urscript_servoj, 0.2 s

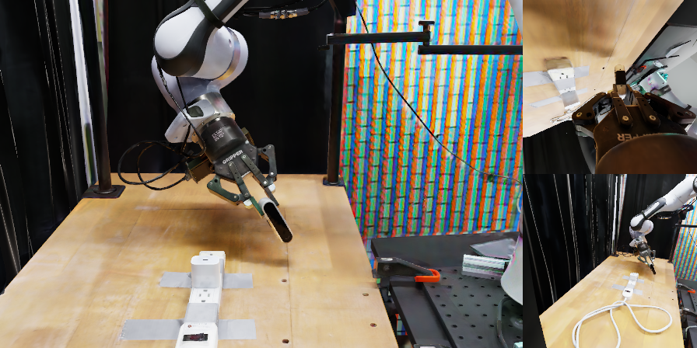R joints -48 41 22 -100 1 90 -125, 409 -162 109, -56 53 -64, -83 -33 45, 25. Camera 390 681 468, 3 -94 -34, -100 -3 0
servoj([-0.8330, 0.7113, 0.3803, -1.7424, 0.0091, 1.5736, -2.1869])
rq_move(183)

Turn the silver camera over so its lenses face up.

servoj([-0.9681, 0.7052, 0.4904, -1.8354, 0.0095, 1.6557, -2.6890])
rq_move(255)
